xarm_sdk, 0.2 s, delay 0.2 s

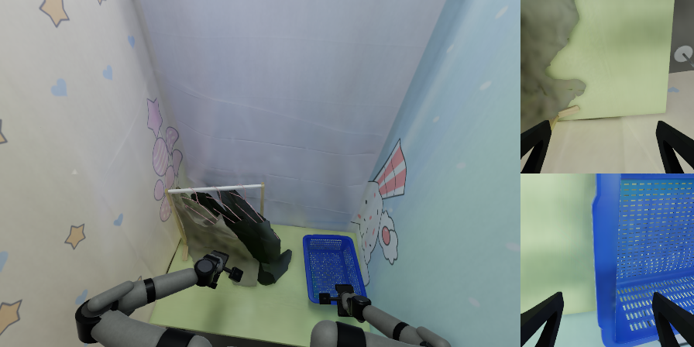R 332 -328 144, 26 1 -97, 97 3 26, 72. L 350 201 306, 11 13 -99, -96 26 -7, 86. Camera -75 -13 1319, 70 5 -71, 6 -100 -1
right.set_servo_cartesian([331.6, -328.4, 143.7, 165.0, 0.1, 91.7])
right.set_gripper_position(681)
left.set_servo_cartesian([349.7, 201.3, 305.9, -176.1, 9.0, -104.3])
left.set_gripper_position(808)

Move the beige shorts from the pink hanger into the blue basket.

right.set_servo_cartesian([337.8, -328.5, 122.1, 164.8, 0.2, 91.9])
right.set_gripper_position(579)
left.set_servo_cartesian([383.2, 216.5, 341.9, -175.8, 16.5, -115.3])
left.set_gripper_position(749)
